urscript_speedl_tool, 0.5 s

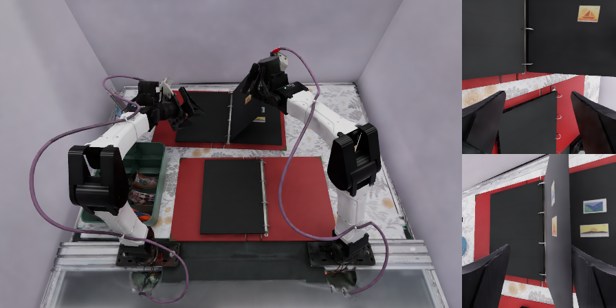R 63 642 651, -23 52 82, 88 48 -6, 66. L -144 681 565, 58 56 59, 70 -72 0, 80. Camera 852, -2 86 52, 100 2 0

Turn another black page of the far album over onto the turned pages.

speedl(in_tool([0.003, 0.005, 0.002, -0.01, -0.01, 0.00]), a=5) # right
rq_move(75) # right
speedl(in_tool([-0.004, 0.037, 0.001, -0.06, 0.11, -0.05]), a=5) # left
rq_move(34) # left
